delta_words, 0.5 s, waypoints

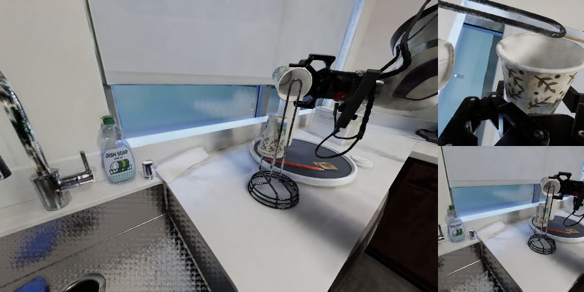R 196 6 505, -96 -6 26, 0 -97 -23, 72. Camera 352, 2 41 91, 100 -5 0

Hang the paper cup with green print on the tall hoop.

R left 2 up 8 near 37 tipaway 30
